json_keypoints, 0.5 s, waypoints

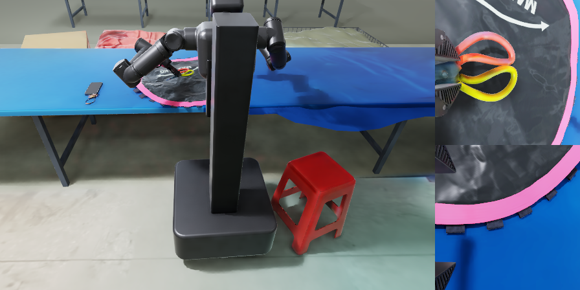R 560 -165 98, 43 3 -90, 6 -100 0, 107. L 436 258 94, 43 -50 -75, -76 -65 -1, 31. Camera -1329 154 894, 78 -8 -62, -8 -100 3
{"right": {"points": [509.2, -168.7, 206.5, 556.9, -101.9, 98.3, 564.0, -228.6, 97.7]}, "left": {"points": [384.1, 317.4, 184.0, 416.4, 241.1, 93.6, 455.0, 274.0, 93.9]}}

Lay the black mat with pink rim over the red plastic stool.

{"right": {"points": [508.5, -166.4, 159.3, 556.3, -115.4, 50.5, 561.6, -211.8, 50.5]}, "left": {"points": [384.0, 317.5, 183.7, 428.0, 251.1, 93.5, 443.3, 264.0, 93.6]}}
